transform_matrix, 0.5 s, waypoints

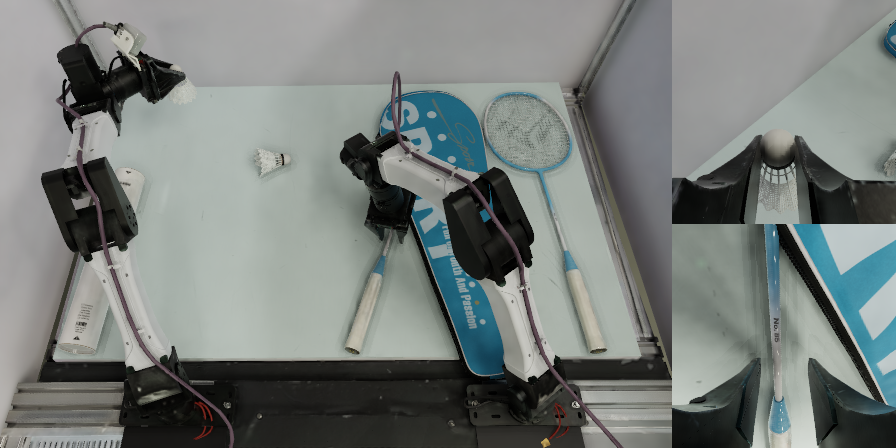R 338 -91 22, 12 -24 -96, -31 -93 20, 37. L 633 358 201, 71 -70 -9, -70 -71 -5, 23. Camera -183 3 947, 51 2 -86, 0 -100 -2
right matrix: 0.943 -0.310 0.119 0.338 -0.275 -0.930 -0.242 -0.091 0.186 0.196 -0.963 0.022; gripper: 0.037
left matrix: 0.028 -0.704 0.709 0.633 -0.098 -0.708 -0.699 0.358 0.995 -0.049 -0.089 0.201; gripper: 0.023

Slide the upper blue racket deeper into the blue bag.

right matrix: 0.920 -0.333 0.207 0.261 -0.321 -0.943 -0.092 -0.060 0.226 0.018 -0.974 0.050; gripper: 0.041
left matrix: 0.028 -0.704 0.710 0.633 -0.098 -0.708 -0.699 0.358 0.995 -0.049 -0.089 0.200; gripper: 0.012
